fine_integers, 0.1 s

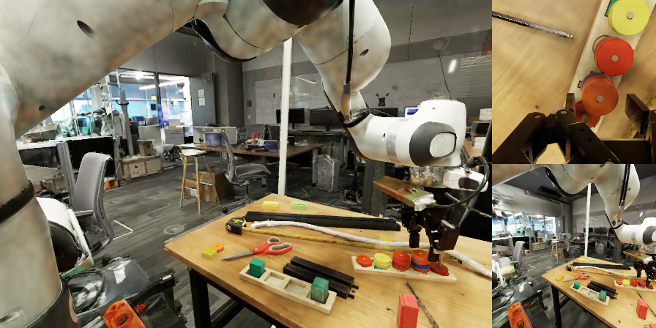R 712 -161 59, 0 0 -100, 58 82 0, 50. Camera 65 -299 395, 62 76 -21, 77 -64 -3
71175,-16110,5937,-9464,-29921,10,5047

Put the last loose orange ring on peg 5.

71115,-16046,7158,-9413,-29906,13,4988
